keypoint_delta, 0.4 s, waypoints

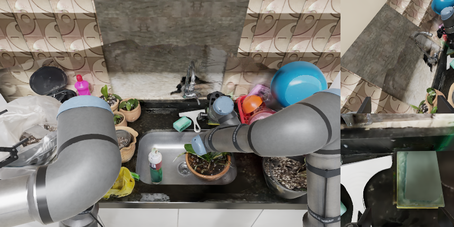R 215 895 832, 2 84 54, 100 0 -4, 88. L -411 475 420, 56 11 82, 42 82 -39, 87. Camera 957, 0 72 70, 100 0 0

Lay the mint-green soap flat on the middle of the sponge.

R380499492557487541523507452 L500500500502504498498496502
